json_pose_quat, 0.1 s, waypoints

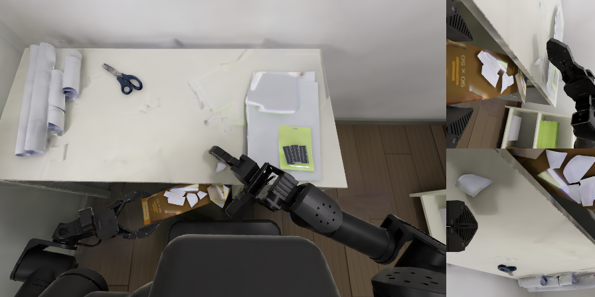R 355 39 44, 56 65 -51, 31 41 86, 0. L 182 224 -24, 35 -86 -36, -92 -39 4, 90. Camera 147 9 724, 30 0 -95, 1 -100 0
{"right": {"position": [0.355, 0.039, 0.044], "rotation": [0.181, 0.287, 0.821, 0.458], "gripper": 0.000}, "left": {"position": [0.182, 0.224, -0.024], "rotation": [0.326, 0.695, -0.444, 0.461], "gripper": 0.090}}

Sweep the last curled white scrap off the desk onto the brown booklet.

{"right": {"position": [0.355, 0.021, 0.040], "rotation": [0.200, 0.324, 0.809, 0.448]}, "left": {"rotation": [0.327, 0.695, -0.444, 0.461], "gripper": 0.070}}
